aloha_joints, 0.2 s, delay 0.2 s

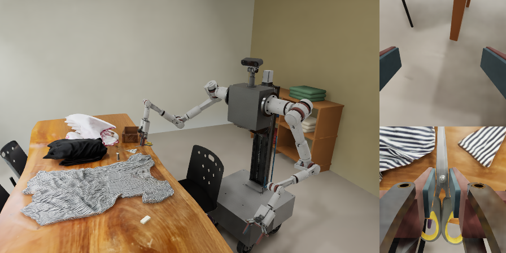R joints 146 -68 -86 -71 13 116 -10, 672 -505 75, 22 -2 -98, -5 -100 1, 15. L joints -66 -79 96 -110 5 36 -18, 554 477 -165, 76 1 -65, 2 -100 1, 78. Torso joints 465. Base. Camera 1443 1112 858, -57 -75 -34, -80 61 0
[-1.150, -1.380, 1.674, -1.924, 0.093, 0.634, -0.307, 1.00, 2.552, -1.195, -1.498, -1.232, 0.221, 2.026, -0.168, 0.19, 0.465, 0.000, 0.000, 0.000]

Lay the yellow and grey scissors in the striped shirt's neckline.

[-1.150, -1.380, 1.674, -1.924, 0.093, 0.634, -0.307, 1.00, 2.624, -1.273, -1.593, -1.163, 0.303, 2.024, -0.391, 0.00, 0.465, 0.000, 0.000, 0.000]
